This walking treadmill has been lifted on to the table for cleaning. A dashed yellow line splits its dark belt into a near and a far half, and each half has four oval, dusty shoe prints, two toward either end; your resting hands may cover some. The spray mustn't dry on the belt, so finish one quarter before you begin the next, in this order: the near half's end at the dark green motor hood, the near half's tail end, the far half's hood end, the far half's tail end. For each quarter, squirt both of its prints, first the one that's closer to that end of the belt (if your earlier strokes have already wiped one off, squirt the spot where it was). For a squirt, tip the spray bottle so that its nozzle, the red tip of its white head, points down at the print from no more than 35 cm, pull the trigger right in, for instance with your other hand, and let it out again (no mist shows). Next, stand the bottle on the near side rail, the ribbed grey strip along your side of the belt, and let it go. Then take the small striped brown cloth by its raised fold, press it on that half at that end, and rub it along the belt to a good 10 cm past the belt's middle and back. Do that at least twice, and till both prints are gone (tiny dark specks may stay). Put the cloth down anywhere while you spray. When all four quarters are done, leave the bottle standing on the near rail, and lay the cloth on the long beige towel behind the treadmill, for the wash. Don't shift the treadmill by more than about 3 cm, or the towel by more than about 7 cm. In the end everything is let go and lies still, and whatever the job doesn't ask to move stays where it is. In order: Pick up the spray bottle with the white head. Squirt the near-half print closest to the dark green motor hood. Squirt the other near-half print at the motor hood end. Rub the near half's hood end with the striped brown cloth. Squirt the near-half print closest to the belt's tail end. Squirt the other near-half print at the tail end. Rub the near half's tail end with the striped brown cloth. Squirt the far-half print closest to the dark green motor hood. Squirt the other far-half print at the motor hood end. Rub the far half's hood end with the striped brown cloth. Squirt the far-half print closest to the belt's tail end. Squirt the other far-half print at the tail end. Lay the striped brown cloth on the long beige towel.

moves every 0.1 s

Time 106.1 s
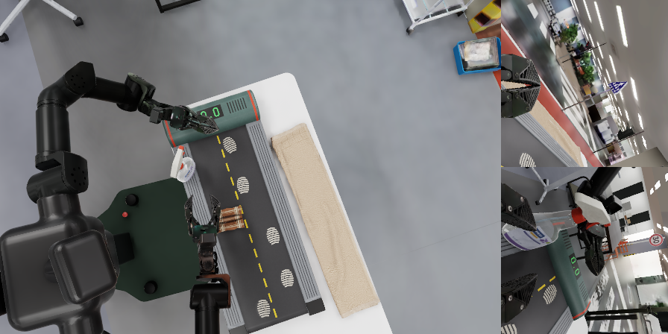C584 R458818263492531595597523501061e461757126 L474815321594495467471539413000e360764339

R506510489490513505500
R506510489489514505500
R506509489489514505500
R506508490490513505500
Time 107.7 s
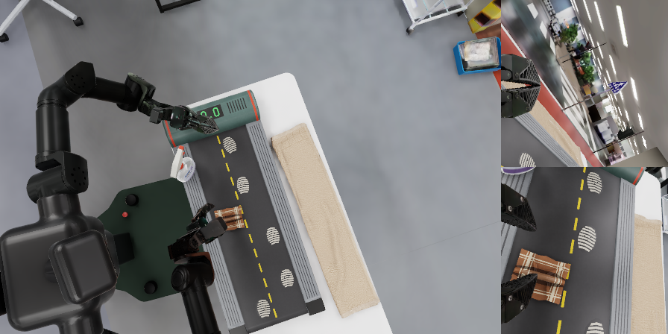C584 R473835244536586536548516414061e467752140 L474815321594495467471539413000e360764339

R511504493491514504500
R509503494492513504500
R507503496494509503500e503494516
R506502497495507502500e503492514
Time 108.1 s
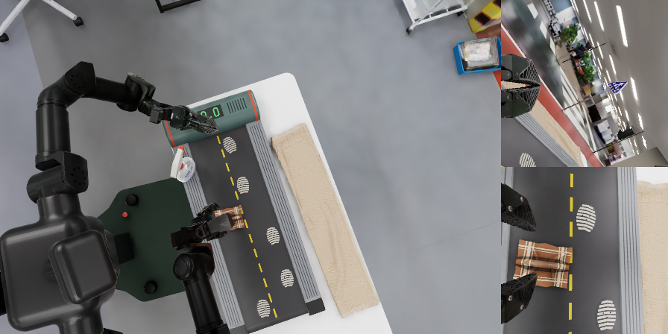C584 R476836242536591520532509406061e468751147 L474815321594495467471539413000e360764339

R507502495494507502500
R506502495494508502500
R506501497496506502500
R504501498497505502500
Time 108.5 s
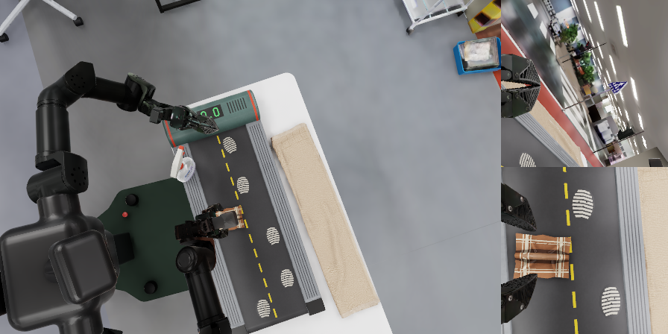C584 R478837240535593511524503403061e469750151 L474815321594495467471539413000e360764339

R504502497496506502500e502488512
R502501499498503501500e502488510
R505498499
R502500499
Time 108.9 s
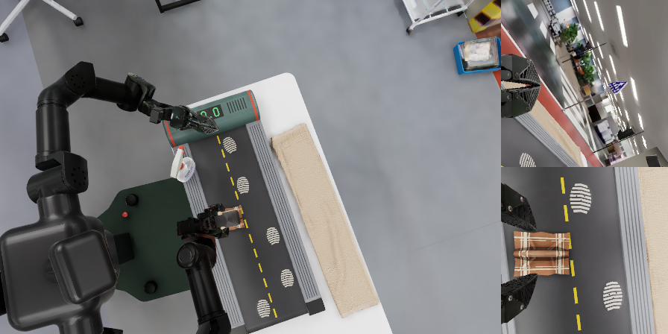C584 R479837239534594506519500402061e469747154 L474815321594495467471539413000e360764339

hold
hold
R501505499500500500479
R502510499500500500479
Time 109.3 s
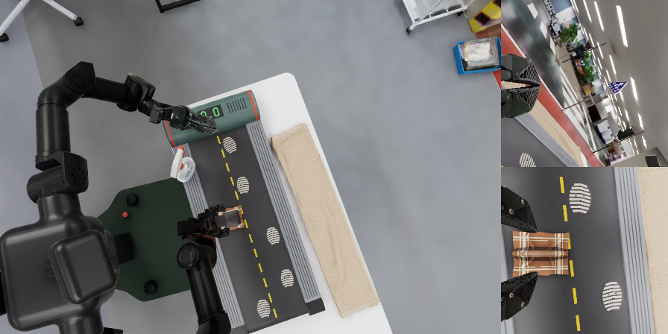C584 R479838239534594507519500402057e469747154 L474815321594495467471539413000e360764339

R503517499500501500484
R503519500500501500494e500501507
R501517499e500499508
R503512499
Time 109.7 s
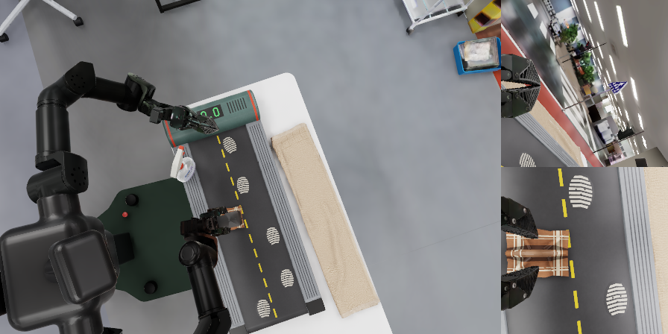C584 R480845239534594507518500402041e469749157 L474815321594495467471539413000e360764339

R502510499
R500509500
R500509500
R500508500
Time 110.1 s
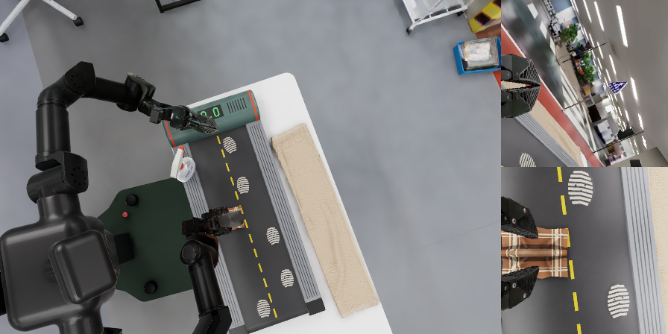C584 R481848239534594506518500402041e469750157 L474815321594495467471539413000e360764339

R500508500
R499508501
R499506500
R499503500500500500460
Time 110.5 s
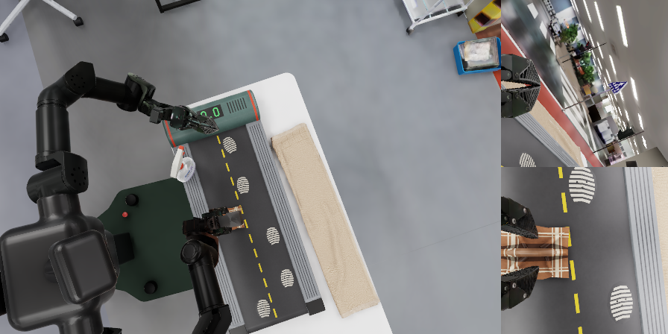C584 R481850239534594506518500402036e469751158 L474815321594495467471539413000e360764339

R500501500500500500460
R500500500500500500470
R500500500500500500489
R499500500500500500489
R499500500500500500489
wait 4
R500495500
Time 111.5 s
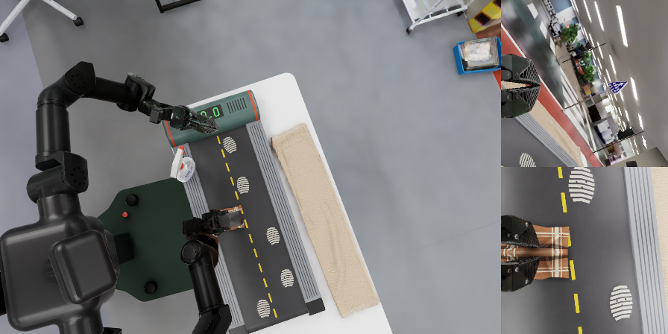C584 R481850239534594506518500402012e469751157 L474815321594495467471539413000e360764339

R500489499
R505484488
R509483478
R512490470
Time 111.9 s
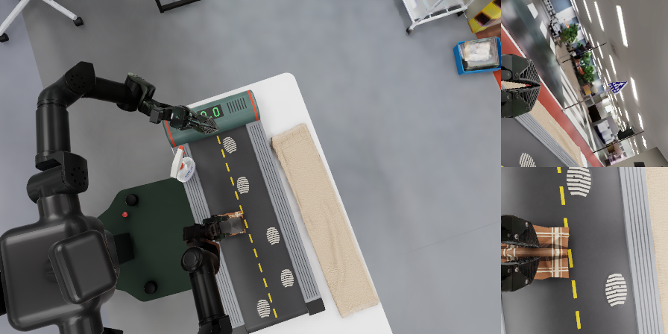C584 R483845233534594506518500402012e469748151 L474815321594495467471539413000e360764339

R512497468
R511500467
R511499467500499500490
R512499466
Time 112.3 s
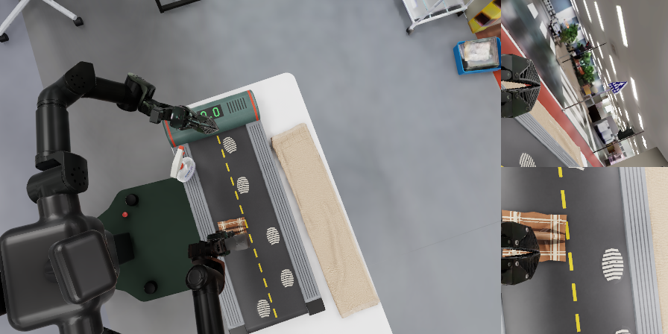C584 R487845219534594507519501402000e467745139 L474815321594495467471539413000e360764339

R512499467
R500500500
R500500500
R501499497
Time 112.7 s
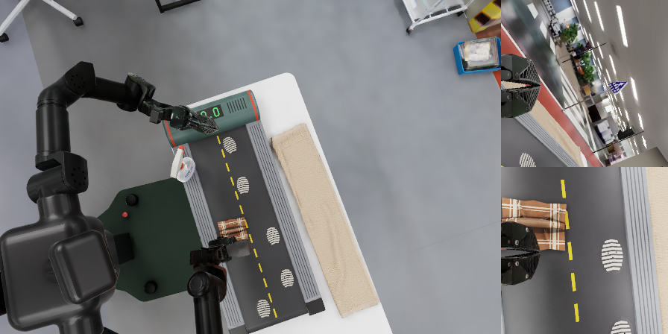C584 R488845215534594507519500402000e466744135 L474815321594495467471539413000e360764339

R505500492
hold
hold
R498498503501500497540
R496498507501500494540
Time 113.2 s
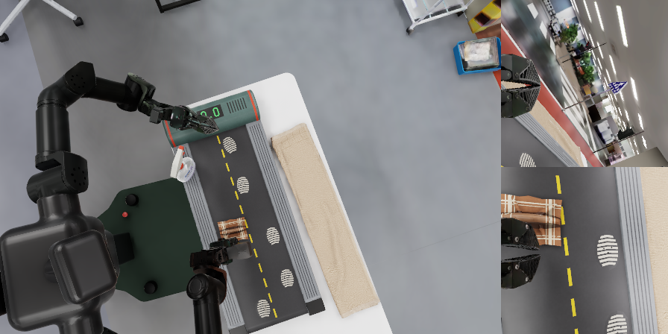C584 R489845215537592507519500402016e465744134 L474815321594495467471539413000e360764339

R487496514502500491540
R484493518502500489534
R484497512501499494522
R489498510501499497513
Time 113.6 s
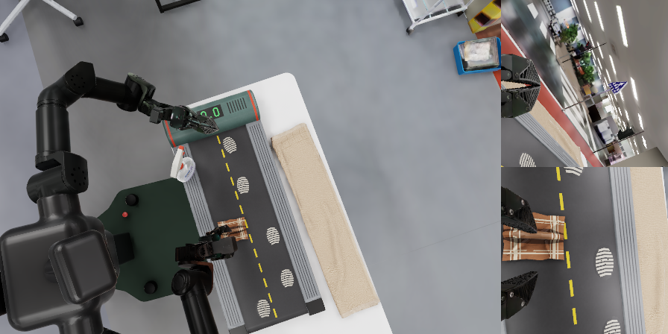C584 R485842221548587509519500402057e467747139 L474815321594495467471539413000e360764339

R494494510501500496505
R492494511501500496500
R493496508501500497500e504494517
R494497506500500498500e504491516
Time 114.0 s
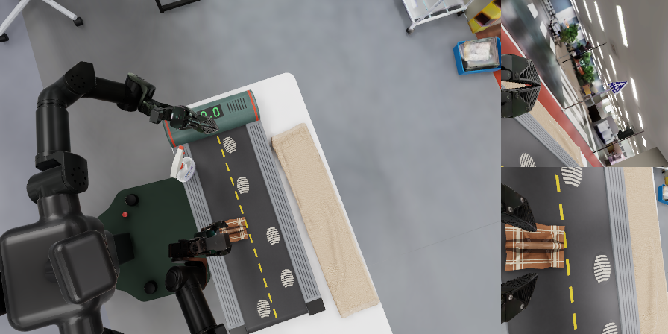C584 R482840225553584510518501402060e468748144 L474815321594495467471539413000e360764339

R499496504
R498495506501500497500
R497493508501500496500
R495498505e502494513
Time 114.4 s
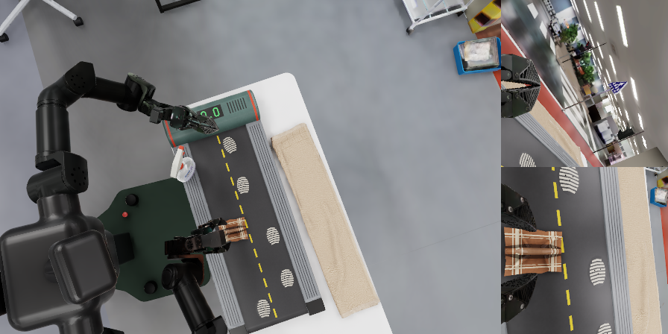C584 R481838227556582511519500402060e469747148 L474815321594495467471539413000e360764339

R498500502e501493508
hold
hold
hold
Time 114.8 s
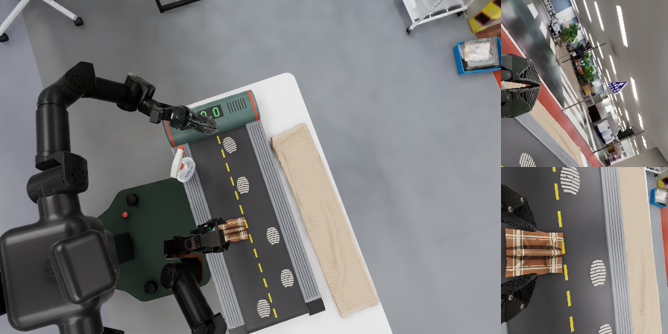C584 R481838227556582511519500402060e469745150 L474815321594495467471539413000e360764339

R502503501500500500480
R504508501500500500480
R507514501500500500485
R508517501500500500494e501501510
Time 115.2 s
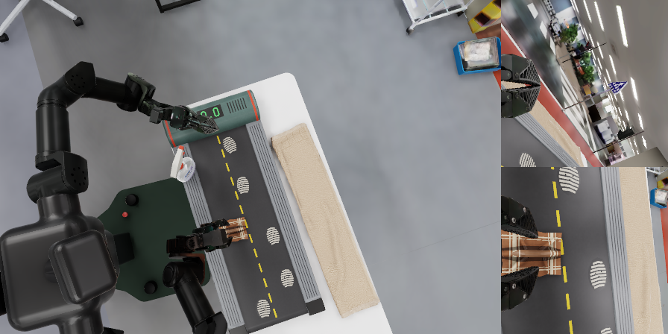C584 R483842228556582512519501402042e469747151 L474815321594495467471539413000e360764339

R507515501e501499511
R506511499
R504509499
R502509500
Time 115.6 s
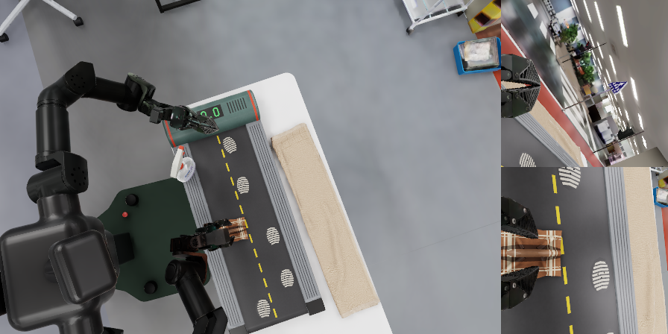C584 R484846228556582511519501402041e469747154 L474815321594495467471539413000e360764339

R502508501
R502507500
R501507500
R501508500
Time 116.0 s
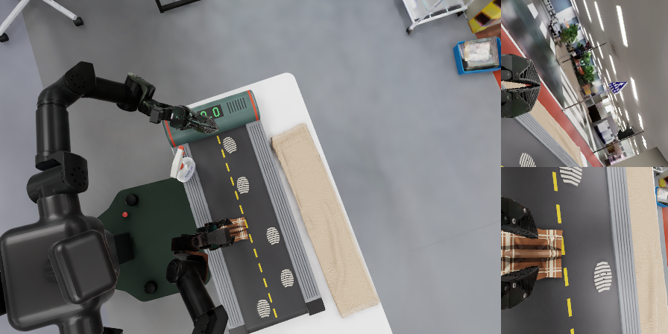C584 R485849228556582511519501402041e469749154 L474815321594495467471539413000e360764339

R501505500
R501502499500501500460
R501500500500501500460
R500501500500500500470
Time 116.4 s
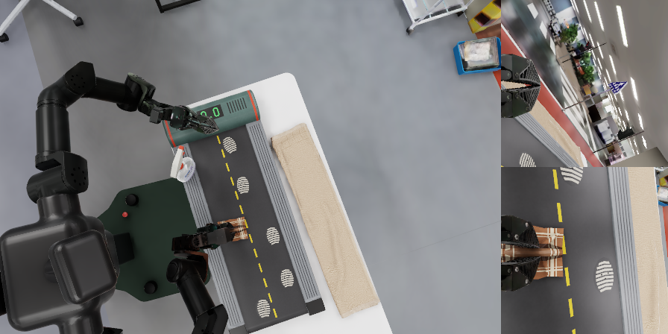C584 R485850228556582511518501402012e469750154 L474815321594495467471539413000e360764339

R500500501500500500490
R500500500500500500489
R500500500500500500489
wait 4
R501495499
R501489498
R505485488
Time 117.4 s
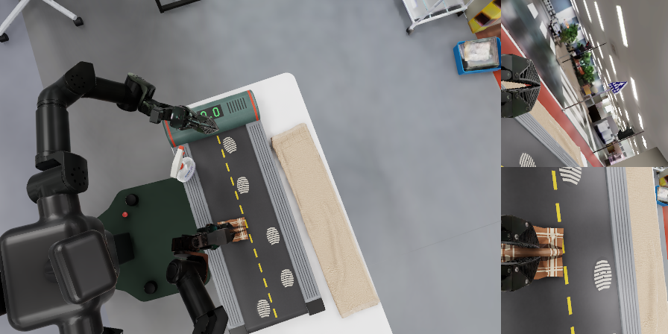C584 R485847227556582511518501402012e469748152 L474815321594495467471539413000e360764339

R508485478
R511491469499501500490
R511497466
R511500468
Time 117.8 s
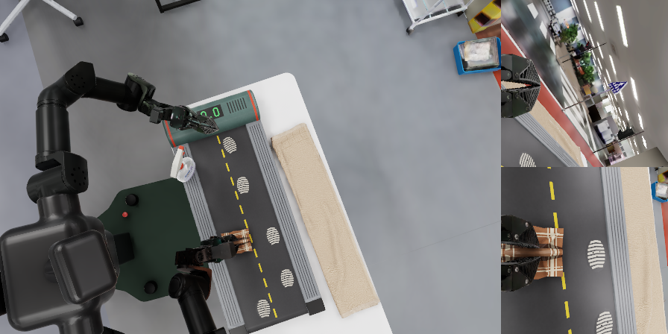C584 R489845215556582510518500402012e467743141 L474815321594495467471539413000e360764339

R511500467500501500490
R511500466
R511500467
R511500467499501500490
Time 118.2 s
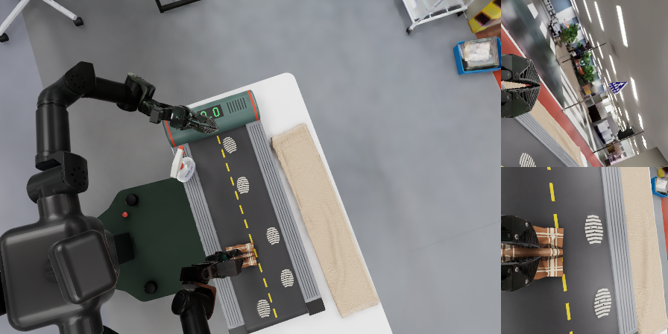C584 R493845202556582510517501401012e463739129 L474815321594495467471539413000e360764339

R512499466500502499490
R511500467
R510501466
R511500466
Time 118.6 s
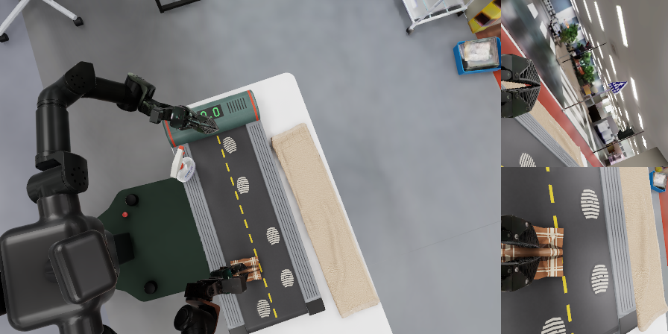C584 R498845189557582510516501401012e457737117 L474815321594495467471539413000e360764339

R512499467499502500490
R513499466
R513499466
R512500466
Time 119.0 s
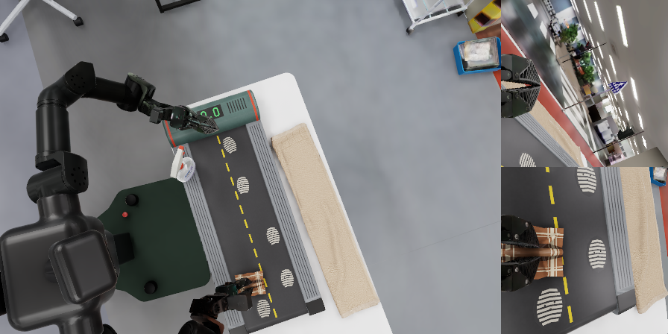C584 R502845176556582509515501401012e450734108 L474815321594495467471539413000e360764339

R513499466
R513499465500502500490
R513499466
R513500467e477506480
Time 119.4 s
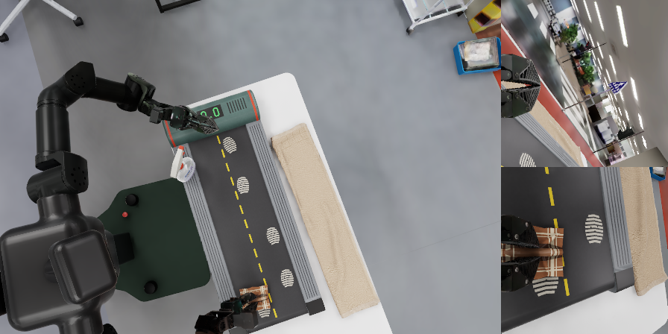C584 R506845163556582508514501401012e441734100 L474815321594495467471539413000e360764339

R514502465e476508481
R510502475
R506506486500502499490
R503511492
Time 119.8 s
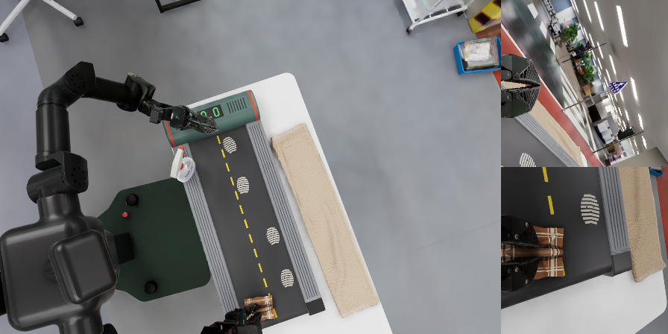C584 R509847154557582508512501401012e436736096 L474815321594495467471539413000e360764339

R501513494
R500510497
R497505508
R492504516499499501490
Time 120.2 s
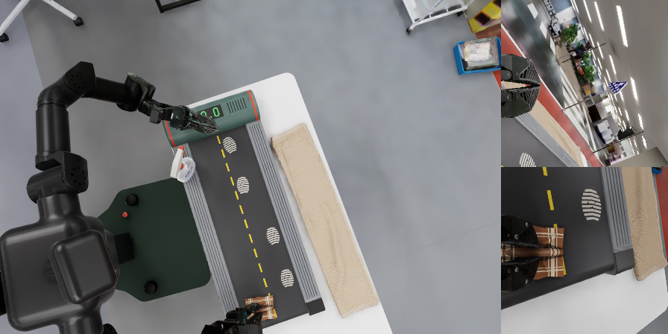C584 R510850155558581507512500401012e439737098 L474815321594495467471539413000e360764339

R487503527500497501490
R484503533500496501490
R482504536500496501490
R483503537500497501490
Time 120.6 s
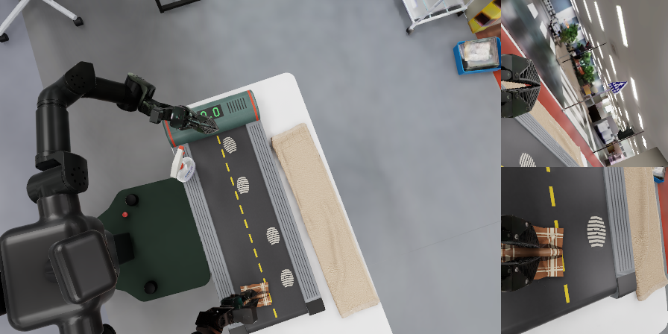C584 R506850168558581509515500401012e446737104 L474815321594495467471539413000e360764339

R483503536500497502490
R483503536500496501490
R484502535500496501490
R483503536500496501490
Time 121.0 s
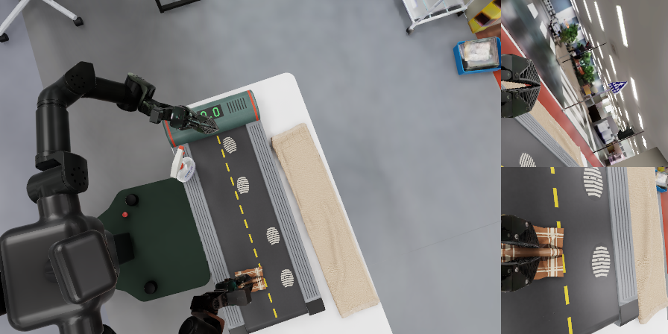C584 R501850182557581511519500402012e454738113 L474815321594495467471539413000e360764339

R484502536500497501490
R483503535500497501490
R484502536501496501490
R483502535501496501490
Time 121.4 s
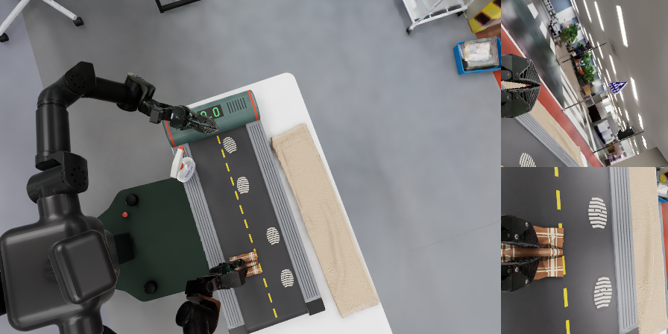C584 R496850196557581514523500403012e461741123 L474815321594495467471539413000e360764339

R484502535500497501490
R483502535500497501490
R485502536500497501490
R486502535500497501490
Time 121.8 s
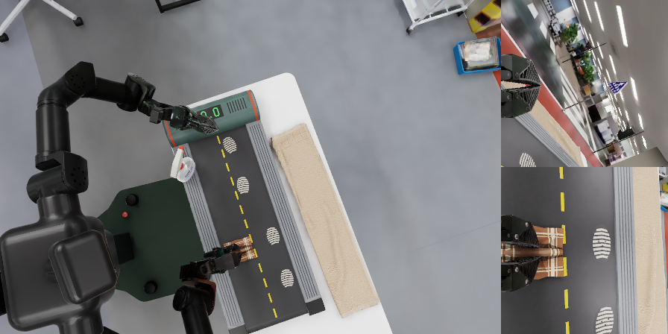C584 R490850210556582516527500404012e466744134 L474815321594495467471539413000e360764339

R486501536500496500490e506513525
R486502534500497501490e505514524
R486502535500497501490
R487501536500497500490
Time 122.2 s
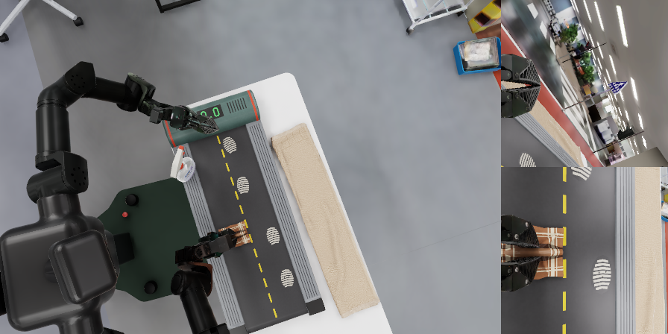C584 R486850225555582518531500405012e468748145 L474815321594495467471539413000e360764339

R487502535500497500490
R488502534500497501490
R488501535500497501490
R488501535500497500490
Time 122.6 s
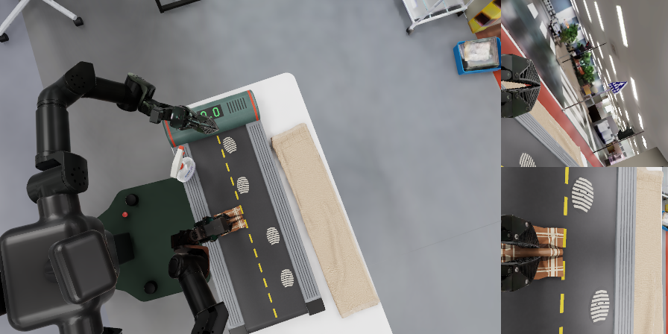C584 R482850237554582520534500406012e469751156 L474815321594495467471539413000e360764339

R487502535500497500490
R488502534500497501490e496514523
R489501532500497501490e495515519
R493501521
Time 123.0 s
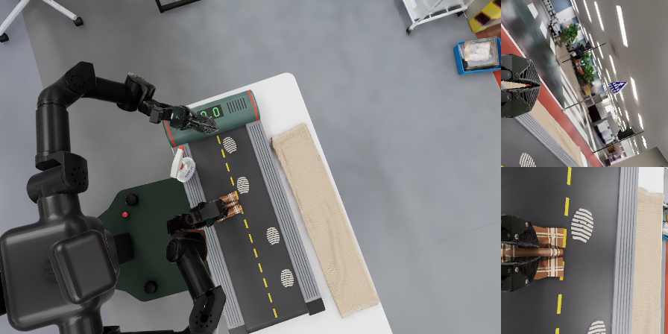C584 R478850252553582522538500408012e468755167 L474815321594495467471539413000e360764339

R493501517500498500490
R494502516
R493502516e496512508
R495502512e496513504
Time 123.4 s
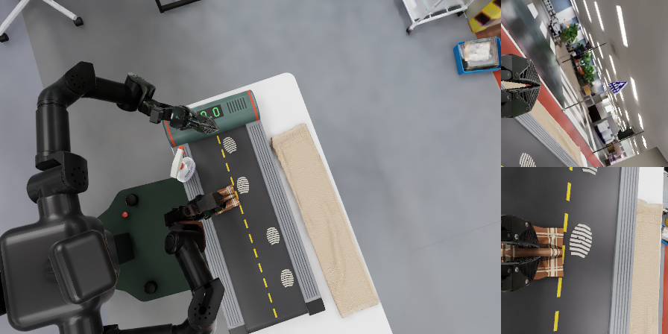C584 R476850259553581523540500408012e466758172 L474815321594495467471539413000e360764339

R495502510500499501490
R496501509
R496501507
R496502507
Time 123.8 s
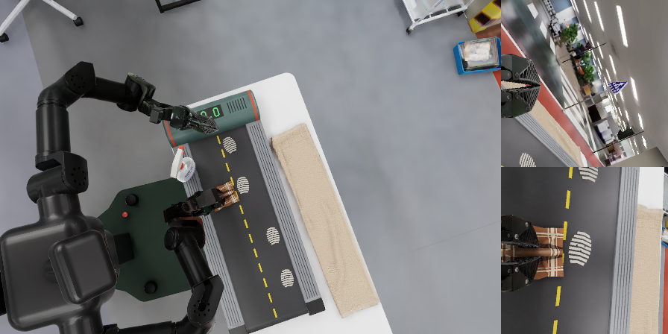C584 R475850262553582524540500408012e466760173 L474815321594495467471539413000e360764339

R496502507e497511500
R496501506500499501490e497512498
R497502503
hold
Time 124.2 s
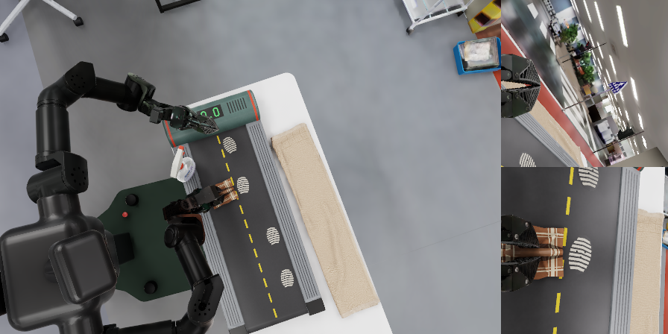C584 R474850264552582524541501409012e465762173 L474815321594495467471539413000e360764339

hold
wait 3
R504501485500501500490
R508501471
R511503462499503500490
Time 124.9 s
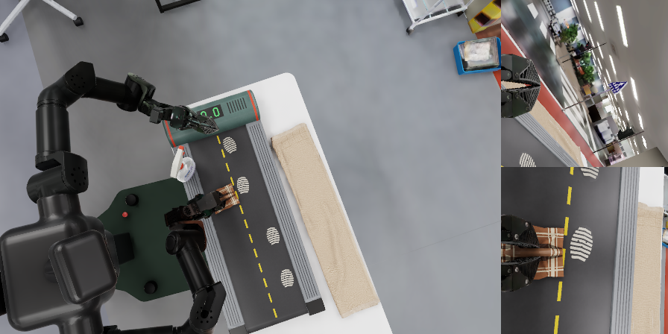C584 R476850258552582524540502408012e466762167 L474815321594495467471539413000e360764339

R511502462499504500490
R510502461499503500490
R511502461499503500490
R511502462499503500490
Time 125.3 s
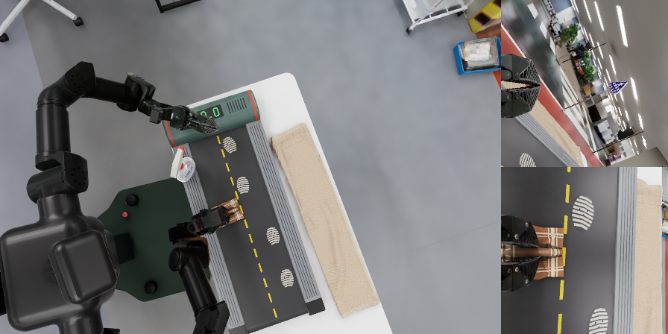C584 R480850243553582522537502407012e467760155 L474815321594495467471539413000e360764339

R510502462498503500490
R510502461498504500490
R510501461499504500490
R511502461499503500490
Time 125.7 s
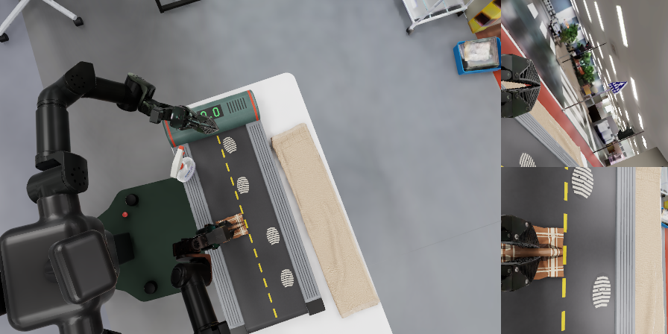C584 R484850229554582520532501405012e466757142 L474815321594495467471539413000e360764339

R511502462499503500490
R511502462499503500490
R511502461499503500490
R511502461499503501490
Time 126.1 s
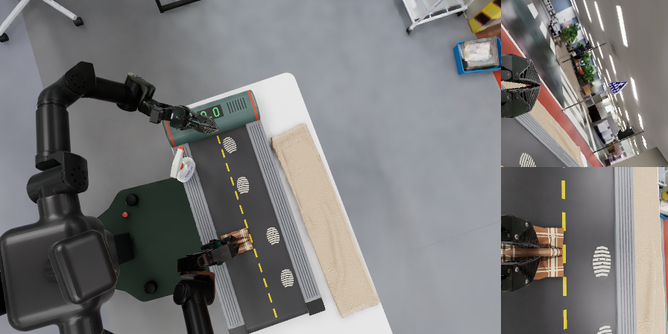C584 R489850215555581518529502404012e463754129 L474815321594495467471539413000e360764339

R511502462499504501490
R512501461498504500490
R511502462498503500490
R512502462499503500490
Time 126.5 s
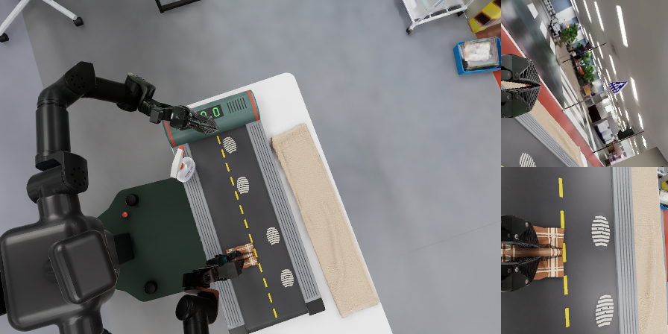C584 R494850201556582516525501403012e457751118 L474815321594495467471539413000e360764339

R512501461499504500490
R512501461499504500490
R511502462499503500490
R512502461499503500490
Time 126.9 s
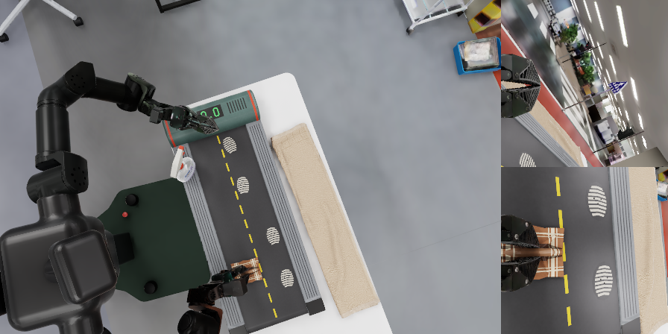C584 R498850187556581514522502402012e450748108 L474815321594495467471539413000e360764339

R513502461499504501490
R513502460498504501490
R513501460498504500490
R513501461499504500490
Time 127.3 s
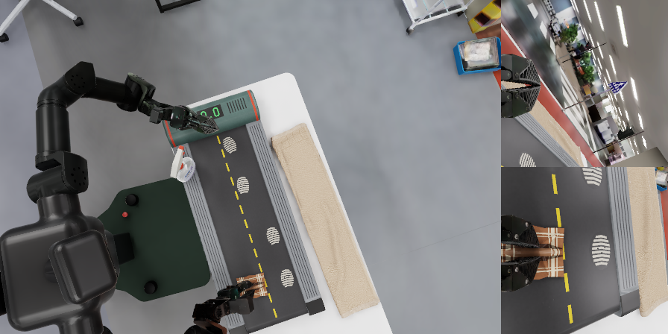C584 R503850173556582511518501402012e442746100 L474815321594495467471539413000e360764339

R513502461499504500490
R513502460499504500490
R512502461499504500490
R510501466499503500490
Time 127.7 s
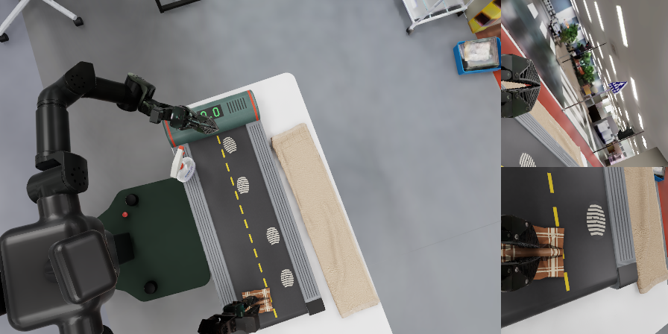C584 R508850159557582510514502401012e435745095 L474815321594495467471539413000e360764339

R508502471499503500490
R501501491
R495501509499500500490
R489501526499497501490
